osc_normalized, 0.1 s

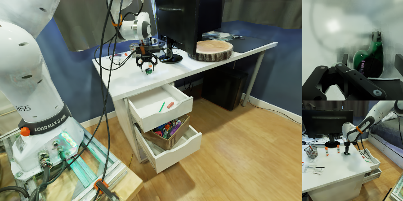R 637 180 20, -2 -1 -100, -71 70 1, 76. Camera -26 -501 438, 57 58 -58, 67 -74 -9

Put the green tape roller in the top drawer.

[0.000, 0.000, 0.000, 0.000, 0.000, 0.000, -0.73]
